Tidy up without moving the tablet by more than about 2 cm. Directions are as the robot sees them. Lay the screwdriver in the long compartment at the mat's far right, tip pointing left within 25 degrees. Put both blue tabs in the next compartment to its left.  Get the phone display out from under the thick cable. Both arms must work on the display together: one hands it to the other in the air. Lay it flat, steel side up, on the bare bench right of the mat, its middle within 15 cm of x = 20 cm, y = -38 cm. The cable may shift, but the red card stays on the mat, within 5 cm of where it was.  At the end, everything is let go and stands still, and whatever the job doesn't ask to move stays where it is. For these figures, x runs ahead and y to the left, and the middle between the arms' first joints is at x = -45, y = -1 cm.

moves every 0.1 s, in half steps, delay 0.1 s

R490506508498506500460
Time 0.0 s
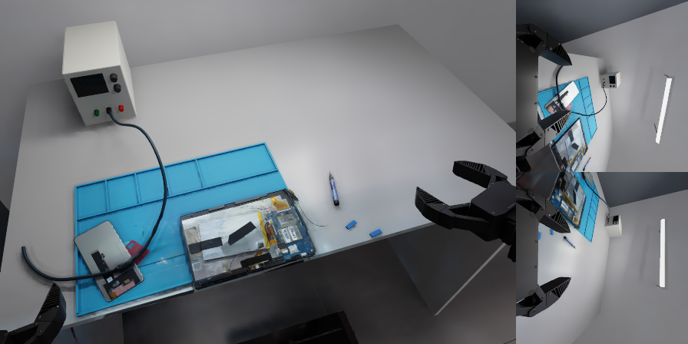C549 R572627361446527580582498557094e603656247 L418628312498527596600502501095e458657201

R478514514494510499460
R446526529488520497460
R427536543484532496460
R399540547482532498474
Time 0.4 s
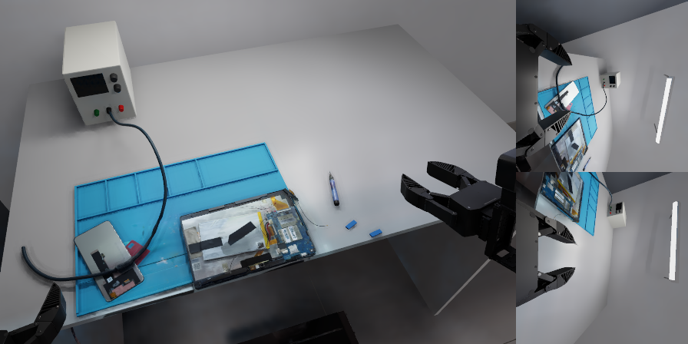C549 R566633367462535586591499541048e595656254 L418628312498527596600502501095e458657201

R396544550478534497484e393484564
R396548550477534495494e434474573
R406552554475540492500
R421572548463538492500e474454597
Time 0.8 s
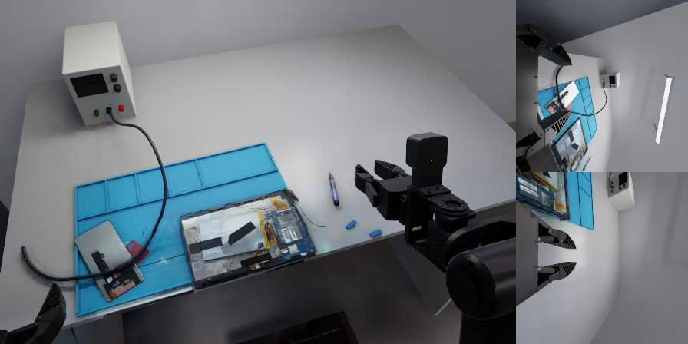C549 R551640375479544587597501523032e581654264 L418628312498527596600502501095e458657201

R425590540449536490500e469442608
R449592525445528491500e471440602
R470588514443520491500e473440592
R488566506454512494500e484452570
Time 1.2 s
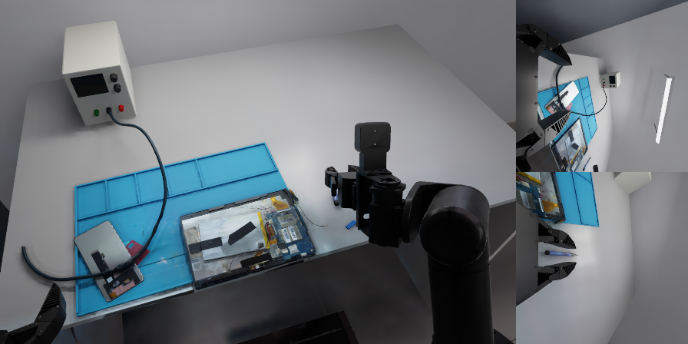C549 R541651380492562578600501509032e578648275 L418628312498527596600502501095e458657201

R501538504472506498500e497470542
R505514505490502500500
R503504503
hold
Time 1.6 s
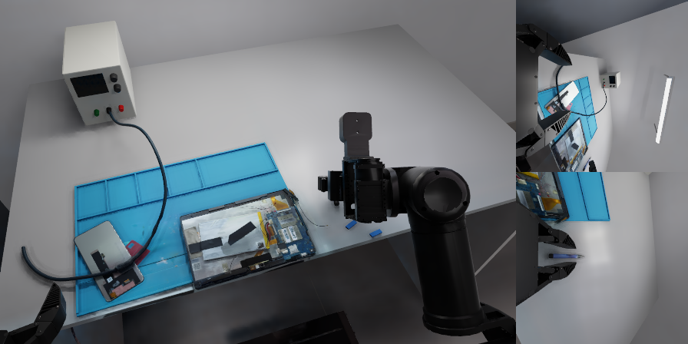C549 R540658381496574567600500506032e576643283 L418628312498527596600502501095e458657201

hold
R505506497498502498500
R506510493
R502510492500502500500
R499512494e533504499
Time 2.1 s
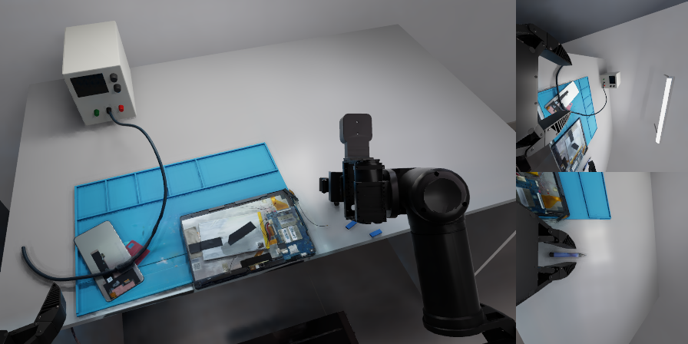C549 R541659380497574567600500504032e577643283 L418628312498527596600502501095e458657201

R499512496e544502504
R505518497
R498518498
R498516498
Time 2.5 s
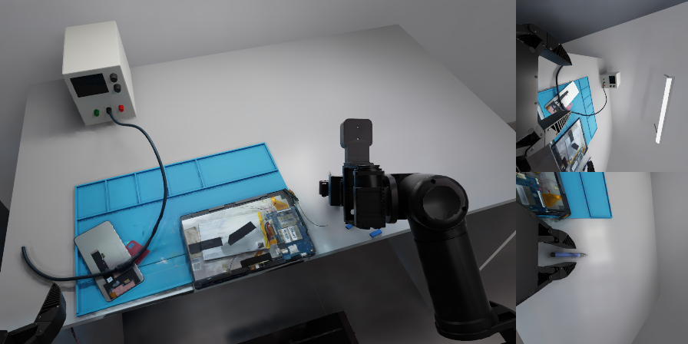C549 R541661380497574567600500504032e583644283 L418628312498527596600502501095e458657201

R502516498e537496506
R502514498e547492511
R504516499
R497514497
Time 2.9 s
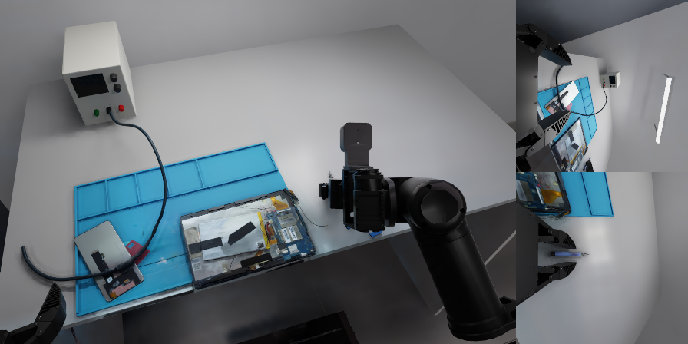C549 R541663380497574567600500504032e588643283 L418628312498527596600502501095e458657201

R498512498
R500500500500500500500
hold
hold
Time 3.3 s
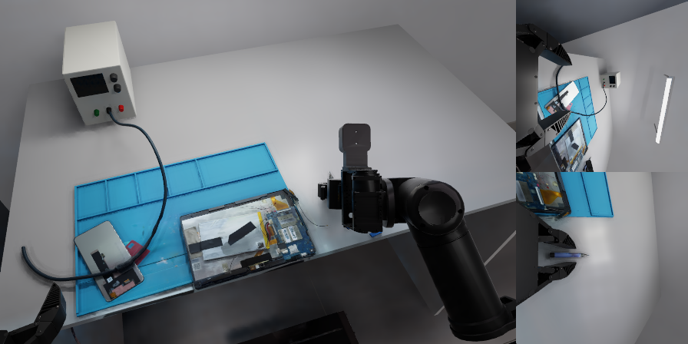C549 R541663380497574568600501504032e588643283 L418628312498527596600502501095e458657201

hold
R500502500500500500468
R500500500500500500468
R500502500500500500478
R502504498500500500489e514496503
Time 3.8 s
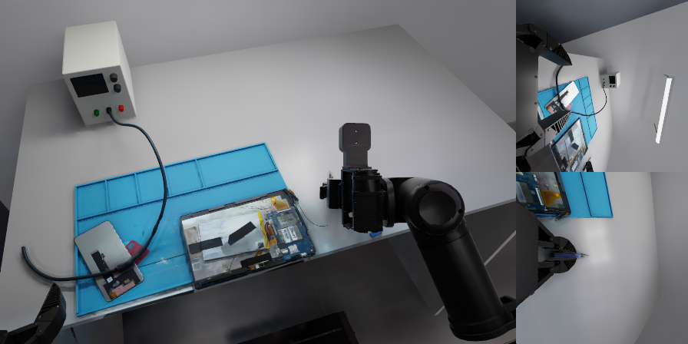C549 R541663380497573568600501504011e589643283 L418628312498527596600502501095e458657201

R502504498500500500489e513496505
R500502498498500498489
R498502500
hold
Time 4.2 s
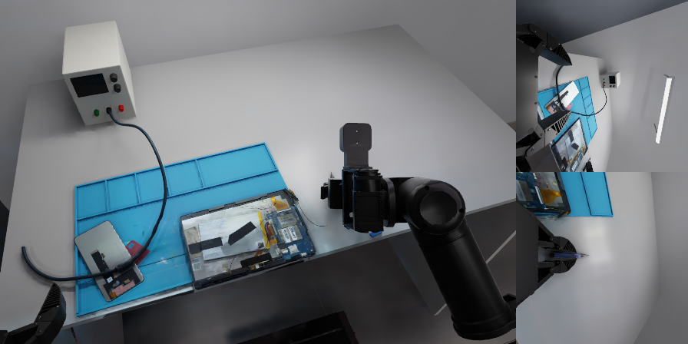C549 R541663380498574568600500503011e590643284 L418628312498527596600502501095e458657201

R496502499
R496502499
R496484501
R495466505
R474442517506480499490
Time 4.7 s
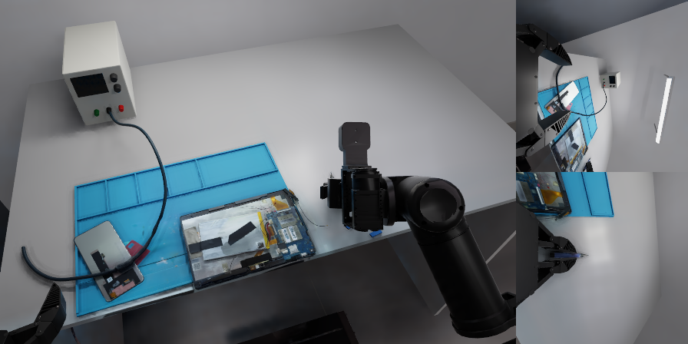C549 R541662380498574567600499504011e590641285 L418628312498527596600502501095e458657201

R455428525511462496490e534444557
R451446526512452491490e555436558
R450472523515446489490
R447488519515444489490
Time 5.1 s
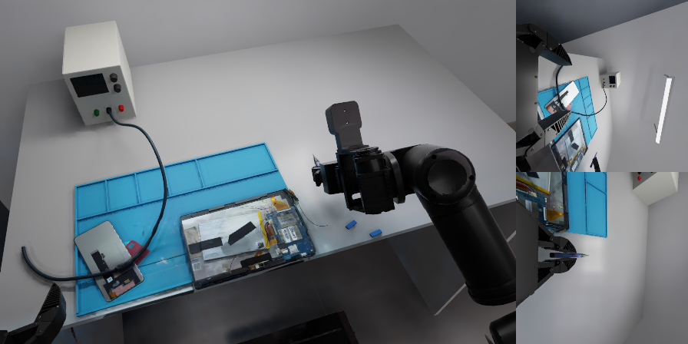C549 R531652384480570568594495532011e596632294 L418628312498527596600502501095e458657201

R449490517515444487490
R447488515515444487490
R448490513515444489490
R448492513515444489490
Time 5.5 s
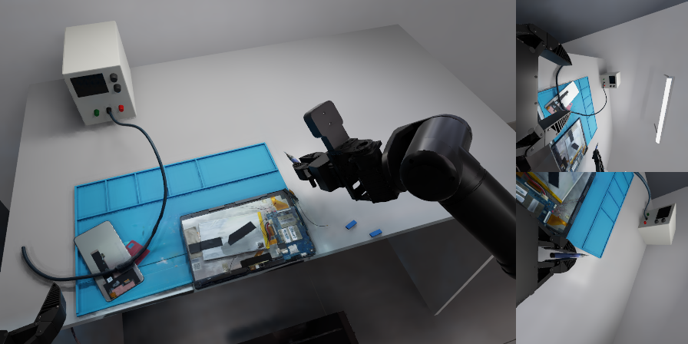C549 R518651387454566560568483571011e605618301 L418628312498527596600502501095e458657201

R452496514515444487490
R452496514513444487490
R453496516513444489490
R451496518515446489490
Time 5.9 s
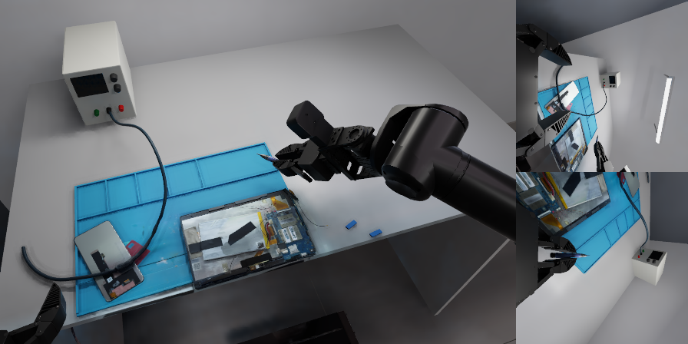C549 R507650390437565543531471590011e605608306 L418628312498527596600502501095e458657201

R449498517515446489490
R443508518512446491490
R445516524510452490490
R452534522508470494490
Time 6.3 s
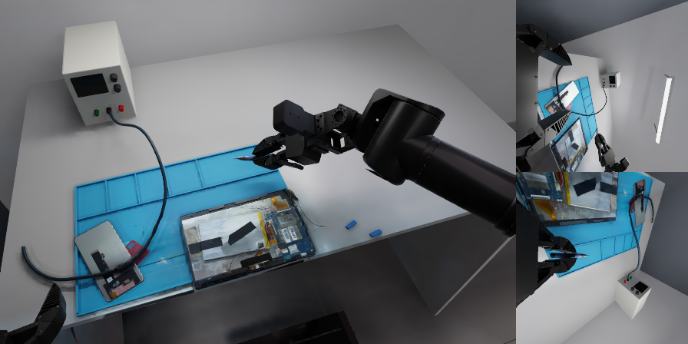C549 R495653392429567521491462592011e591604309 L418628312498527596600502501095e458657201

R462544522505484497490
R478542514500494498490
R491526512
R500506510
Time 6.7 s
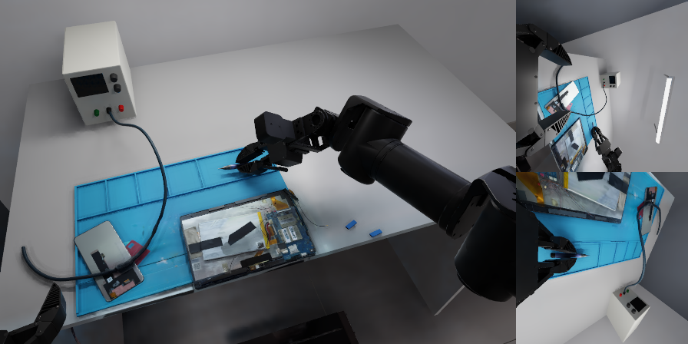C549 R489661394429568517484460590011e573604309 L418628312498527596600502501095e458657201

R499496506
R500494502
R500496502
R498494502
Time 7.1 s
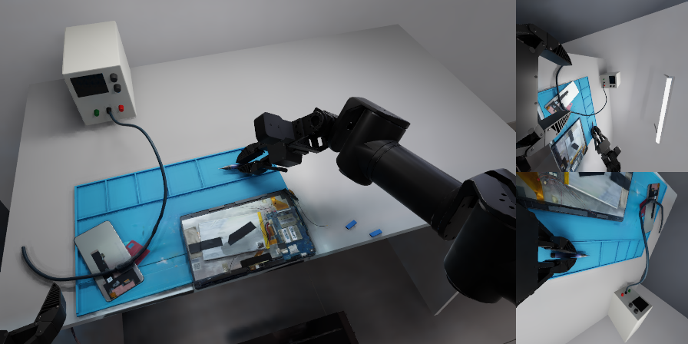C549 R489661395429568517484460590011e571604309 L418628312498527596600502501095e458657201

R498494502
R498496500
R498496500
hold
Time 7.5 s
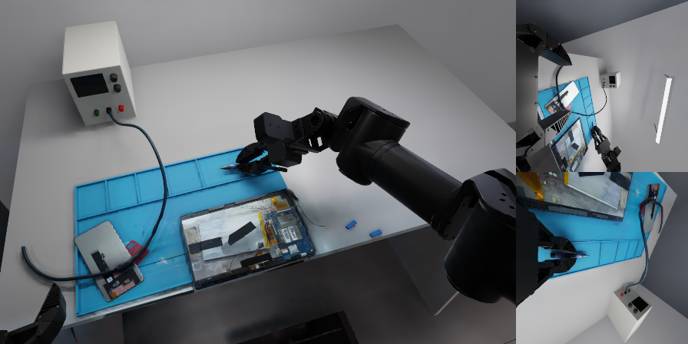C549 R489661395429568517484460590011e571604309 L418628312498527596600502501095e458657201

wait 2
R500498502502500500515
R500498502502500500515
R500500500500500500513
R500502498500500500506
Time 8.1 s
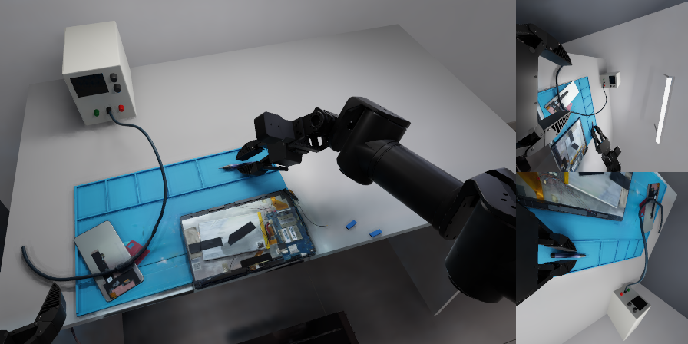C549 R489660395428567518485459590022e572603309 L418628312498527596600502501095e458657201

R507486497
R513468495
R541448481500494490500
R562436463500490482500
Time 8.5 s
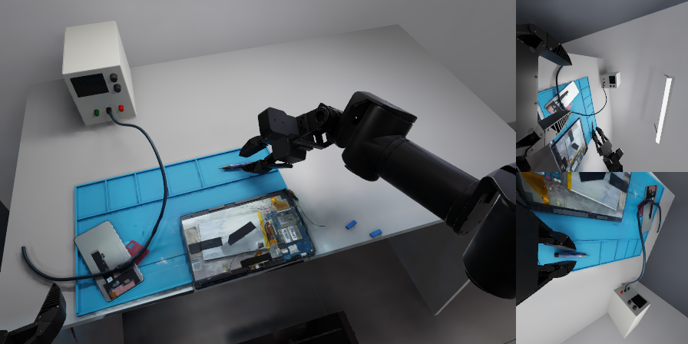C549 R492657394430569517484461590025e580602310 L418628312498527596600502501095e458657201

R585454443501484469500
R595484425500478457500
R604498423499476451500
R605498425499476452500
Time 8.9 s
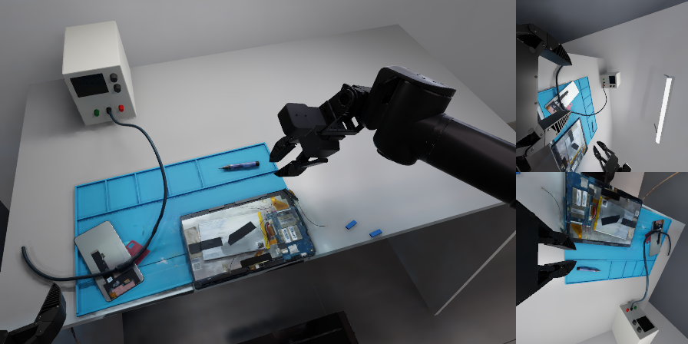C549 R514651380452587508461471587025e601594311 L418628312498527596600502501095e458657201

R607500428499478452500e558472489
R607500426499478451500e553478485
R599506426500478455500
R598510432500478457500
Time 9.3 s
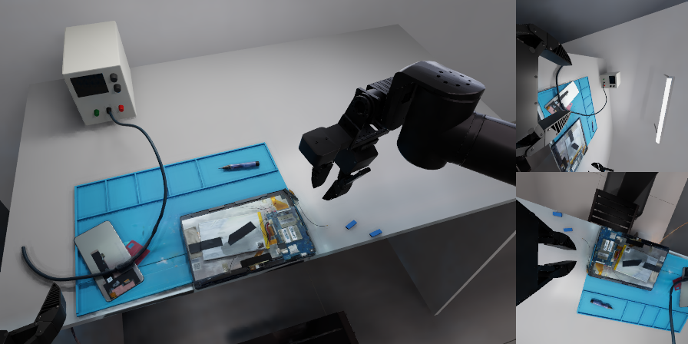C549 R537651365485599502440489579025e611588309 L418628312498527596600502501095e458657201

R568538452498486471500
R535558473499492485500
R516554485499496494500
R506538493
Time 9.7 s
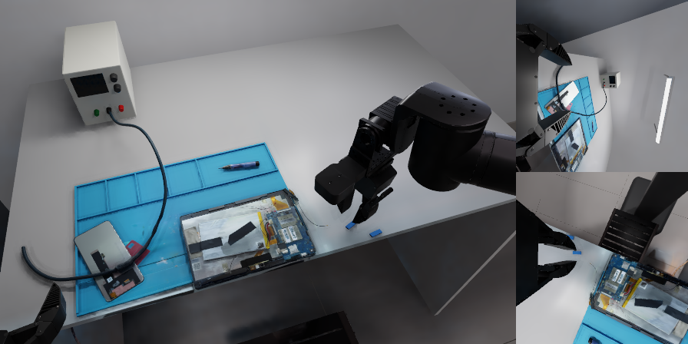C549 R546659359499600500434499575025e616587307 L418628312498527596600502501095e458657201

R500516498
R502506498
hold
hold
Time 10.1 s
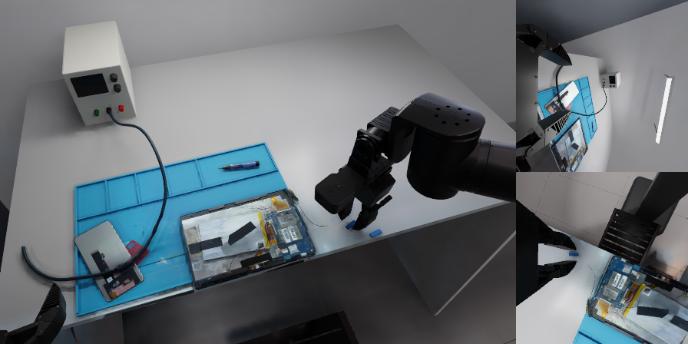C549 R547662358499600500434499575025e616589307 L418628312498527596600502501095e458657201

R500504498500506498500
R501508496500512498500
R499514494500506498500
R497516495
R498512498
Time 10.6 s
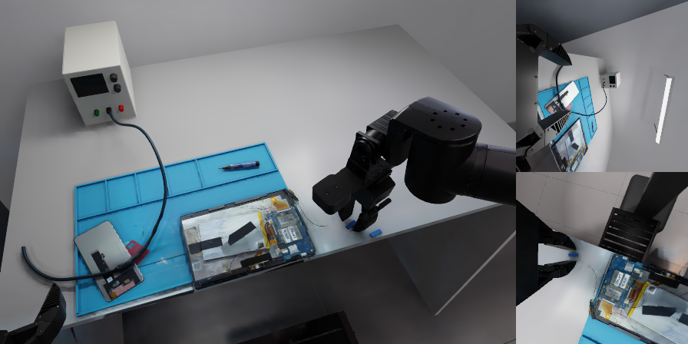C549 R547664358500600500438500578025e616589307 L418628312498527596600502501095e458657201

R498508498
R498510500
R500510498
R500500500
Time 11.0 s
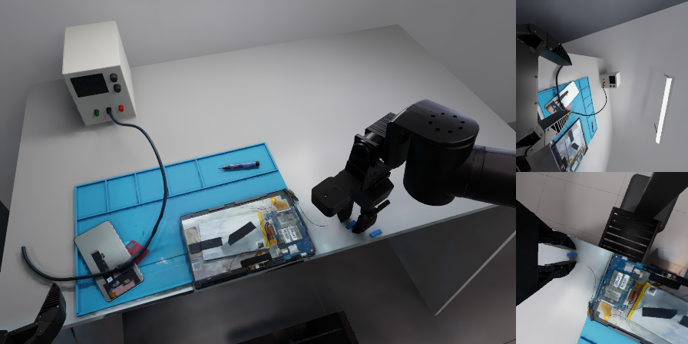C549 R547664358500600501437500578027e616590307 L418628312498527596600502501095e458657201

hold
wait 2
R500502500500500500473
R500502500500500500473
R500504500500500500482
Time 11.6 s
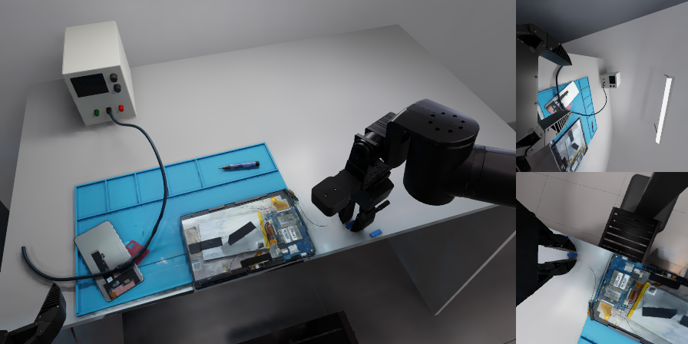C549 R547664358500600501437500578008e615589307 L418628312498527596600502501095e458657201

R500504498500500500493
R500504500500500500493
R500504500500500500493
R500504498
R500504498
R500504500
R500504500
R500486498
R500468498
R470438505500510510493
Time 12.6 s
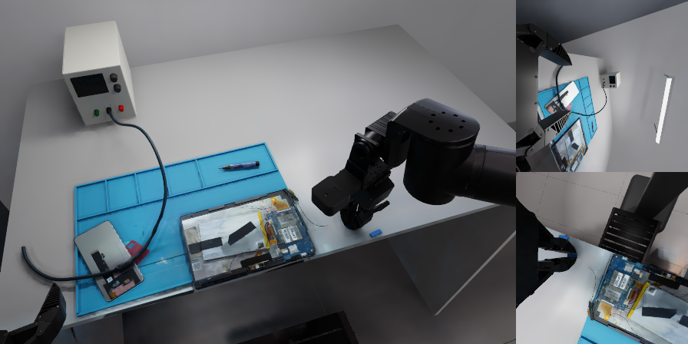C549 R547663358501600500437500578008e615589307 L418628312498527596600502501095e458657201

R441420515502522519493
R406444524504532530493
R387476526502540537493
R386496521499544539493
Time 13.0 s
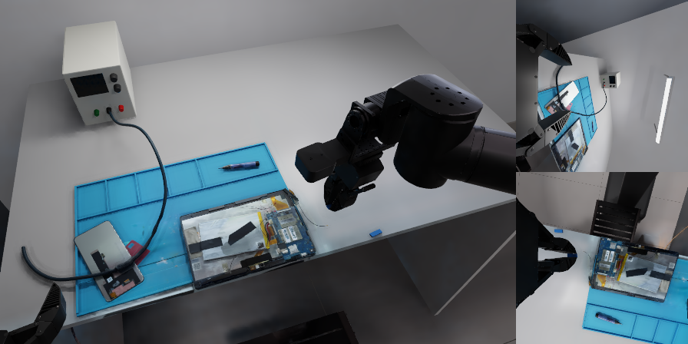C549 R533652362485599503454491588008e611588309 L418628312498527596600502501095e458657201

R388496524499544539493
R390496522499544541493
R392496523499544541493
R395496521499544541493
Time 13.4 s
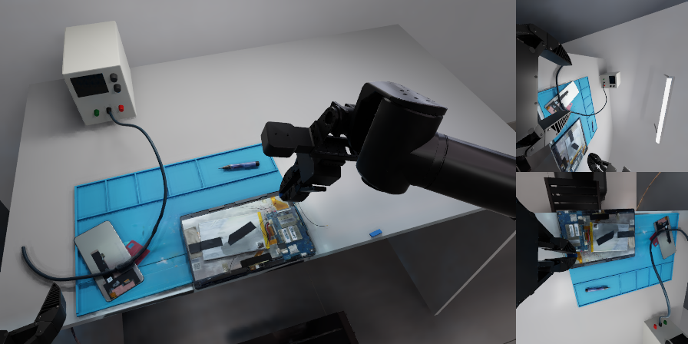C549 R511652367460591513490482598008e600598310 L418628312498527596600502501095e458657201

R393494521499546541493e424590481
R393496521497546540493e413594470
R391498518497544542493
R393498521497544542493
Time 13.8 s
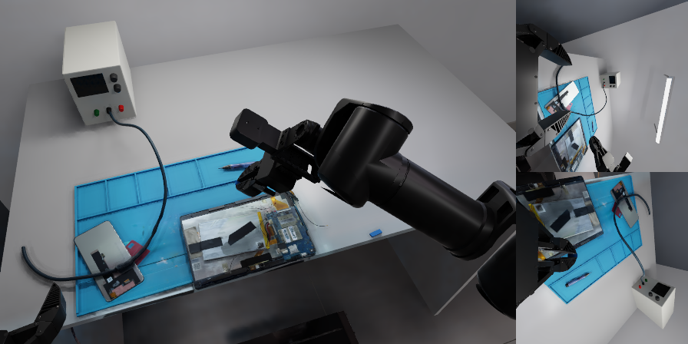C549 R488651373443576530527483595008e583615306 L418628312498527596600502501095e458657201

R392500523495544542493
R396512525495540538493
R404524527495536532493
R434544528496522518493
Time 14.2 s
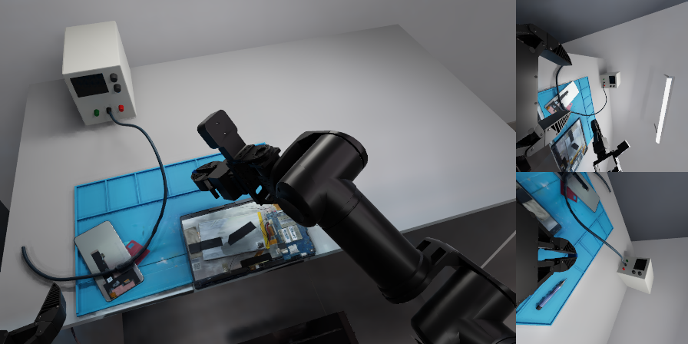C549 R462652378435557550560499580008e564625297 L418628312498527596600502501095e458657201

R461552534499508504493
R478544524
R494530519
R498512510
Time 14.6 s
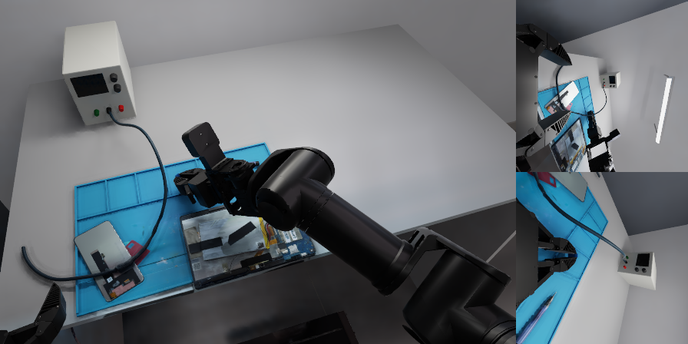C549 R456660382435556552563501578008e560620298 L418628312498527596600502501095e458657201

R501502506
R499496504
R502496502
R502496502
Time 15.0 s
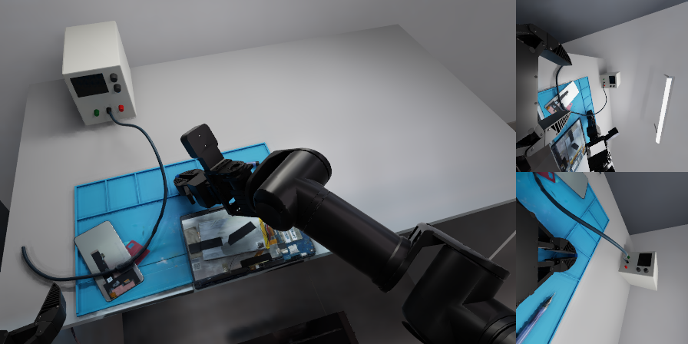C549 R456661383436556552563500578008e560618299 L418628312498527596600502501095e458657201

R500496502
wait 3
R502498500502500500519
R502498500500500500519
R500502500500500500515
R498502500500500500506
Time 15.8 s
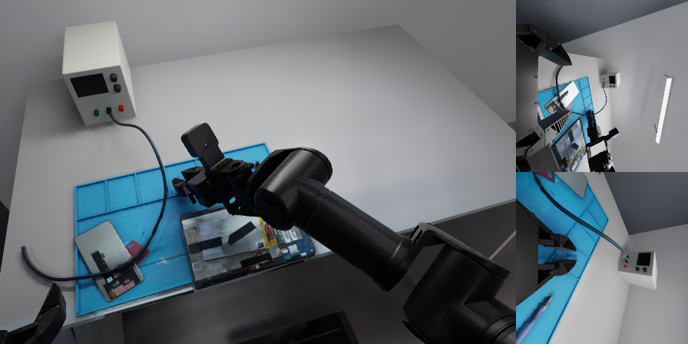C549 R456661384436556552563500577024e561618300 L418628312498527596600502501095e458657201

R504484493e518490512
R510468490e531488517
R542444485504494493500
R562432471501488488500
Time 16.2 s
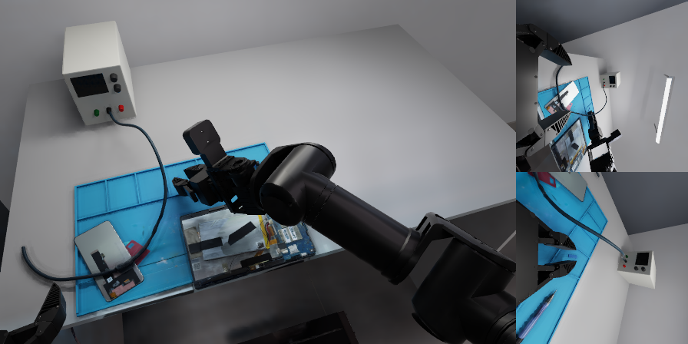C549 R460656380436558551562500579025e567616303 L418628312498527596600502501095e458657201

R593450472501476480500
R611472470500466471500
R627492472500464463500
R622494468500462463500
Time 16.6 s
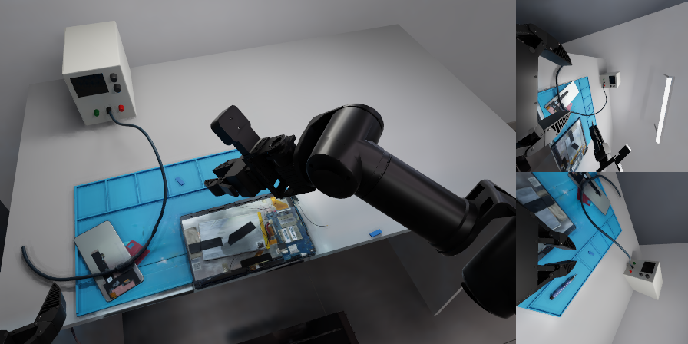C549 R479650374438569538546492589025e583610308 L418628312498527596600502501095e458657201

R624496471500460463500
R627500472499460461500
R627500472501460459500
R627500472501460459500
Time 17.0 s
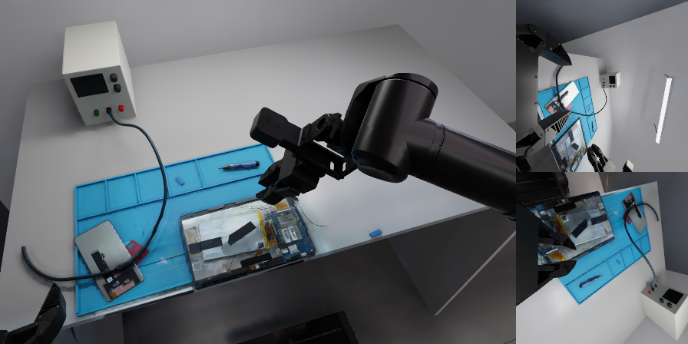C549 R504650367451585519514486598025e600594311 L418628312498527596600502501095e458657201

R628504470499460461500
R628502470499462461500e562452481
R630502468499462461500e558464478
R625502465496460462500
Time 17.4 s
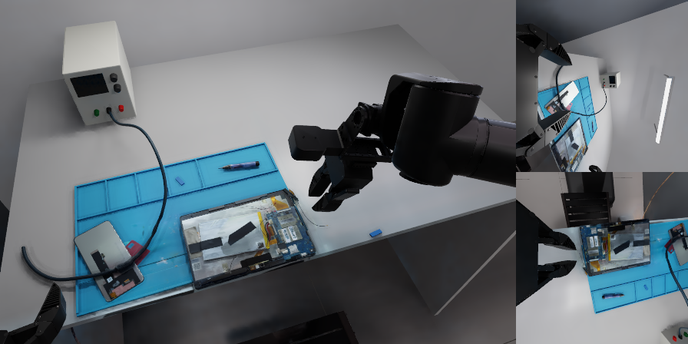C549 R534651360477597505477489597025e614581307 L418628312498527596600502501095e458657201

R622510468497464467500
R617516471497468469500
R583540480497478477500
R543558489499488487500
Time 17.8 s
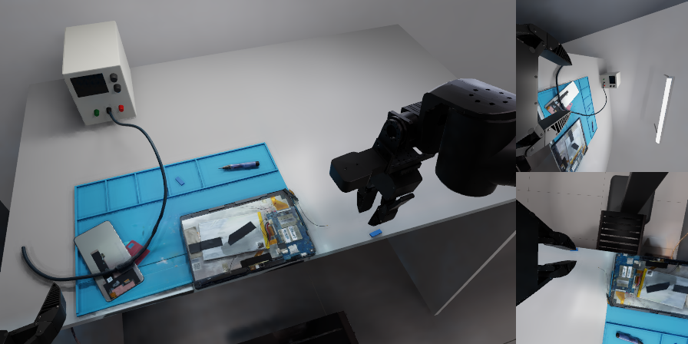C549 R556654355498600501454498589025e623578303 L418628312498527596600502501095e458657201

R516552491499496496500
R507536495e504524499
R502516498e502516498
R500506498
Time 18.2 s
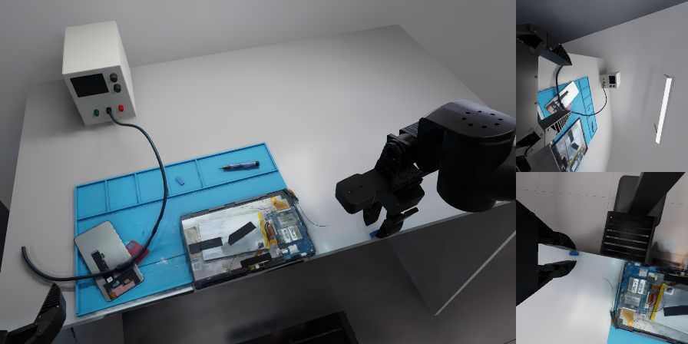C549 R558662354500600500452500588025e624580303 L418628312498527596600502501095e458657201

hold
hold
R500502498500504500500
R501506496500510500500
R499510496500506500500
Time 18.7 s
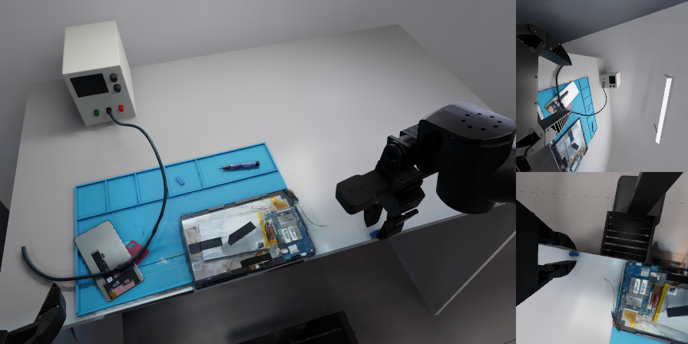C549 R559663354500600500455500589025e624581303 L418628312498527596600502501095e458657201

R497514497
R497512497
R498512498
R500508500
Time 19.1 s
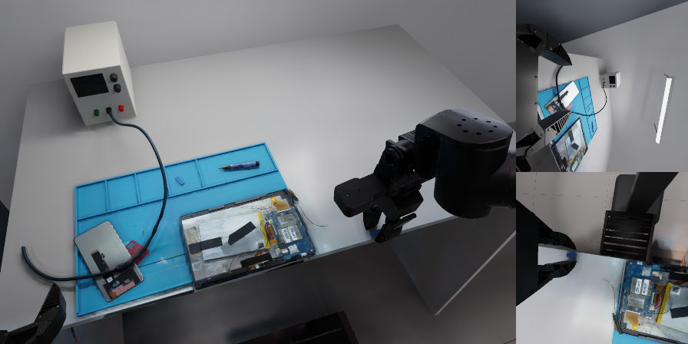C549 R559664353500600501456499590025e624582303 L418628312498527596600502501095e458657201

R500500500
hold
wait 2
R500502500500500500474
R500504500500500500474
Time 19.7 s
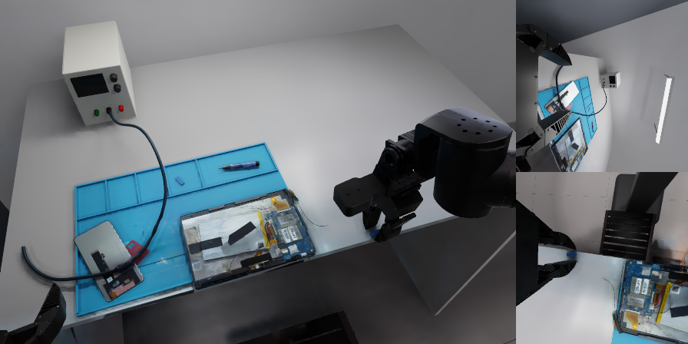C549 R559664353500600500456500590018e624582303 L418628312498527596600502501095e458657201

R500504500500500500483
R500504498500500500493
R500504498500500500493
R502504498500500500493
R502504498
R500504498
R500504498
R500504498
R500488498
R502470498
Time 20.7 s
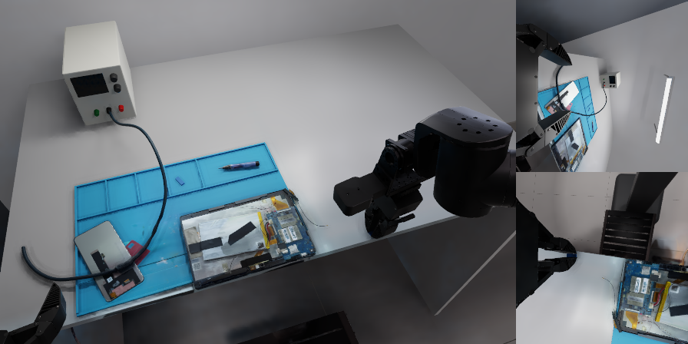C549 R558664353500600500456500590008e624581303 L418628312498527596600502501095e458657201

R478440507503508507493
R451422516503514515493
R408444526504524528493
R385476535507534534493
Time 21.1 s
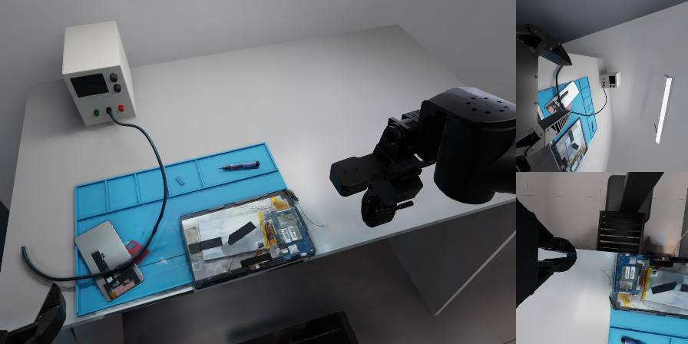C549 R552653355492600501464496593008e622580304 L418628312498527596600502501095e458657201

R377494534504538538493
R376494533503538540493e448566521
R377494534505540540493e445580516
R374498529503540542493
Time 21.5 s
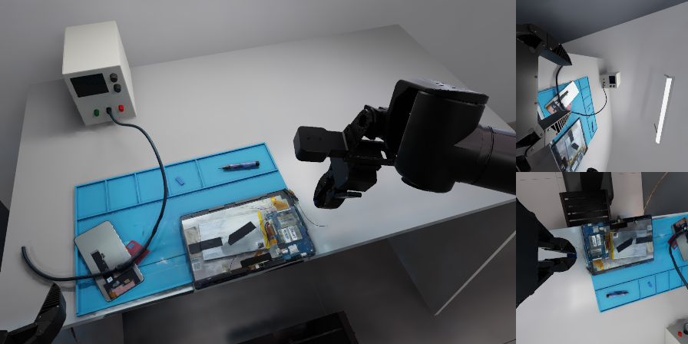C549 R523652364464592514498485599008e609591308 L418628312498527596600502501095e458657201

R378496532503540542493
R378496532502540544493
R378498530500540543493
R380500530501540541493
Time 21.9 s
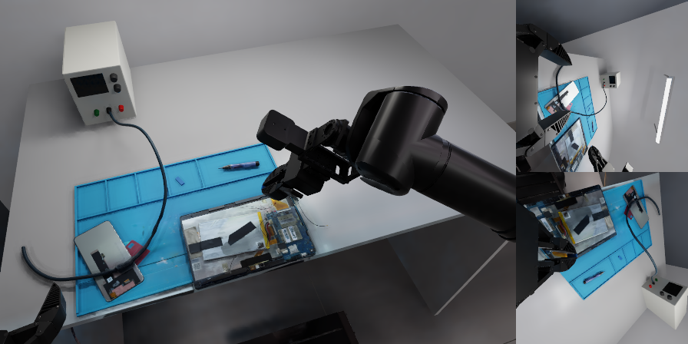C549 R498651371445578531531485594008e594609307 L418628312498527596600502501095e458657201

R380498530501540541493
R380500530499538541493
R394514531499532533493
R410530533500526527493
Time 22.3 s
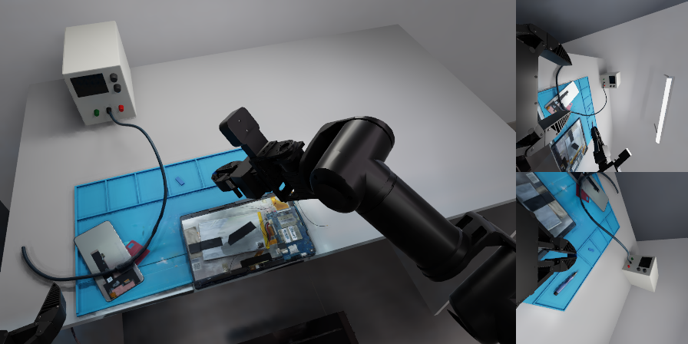C549 R473650378436560548558495582008e575622301 L418628312498527596600502501095e458657201

R440544529499514514493
R461556526497506505493e469484501
R480540524e486478509
R492528517
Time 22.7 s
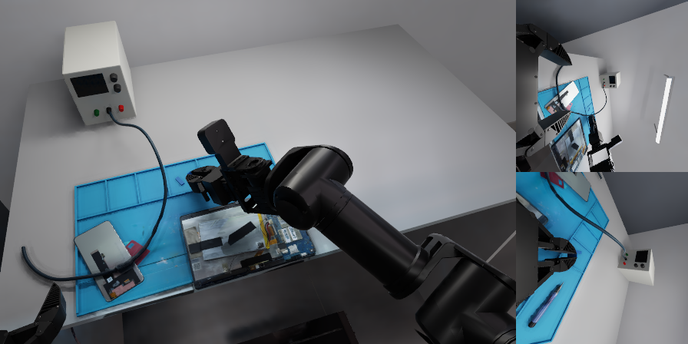C549 R463660383436556552563500577008e566624298 L418628312498527596600502501095e458657201

R496510507
hold
hold
hold
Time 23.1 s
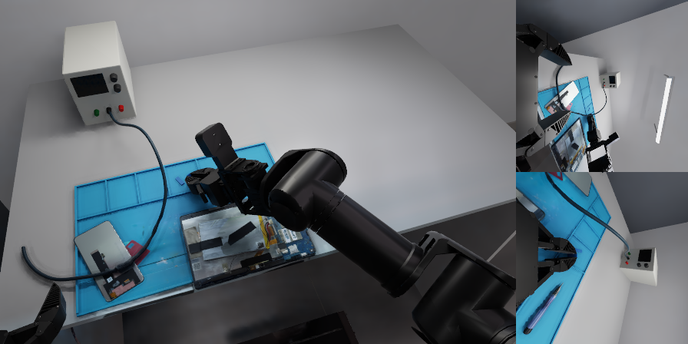C549 R462661384436556552563500577008e564622298 L418628312498527596600502501095e459657203

R502498502500500498518 L504508511498492500491
R500498502500500498518 L507516524495484497491
R500498500500500500515 L521530550489470493492
R500500498500500500506 L527540572485456493500
R505486495e522490513 L546542586484454490500
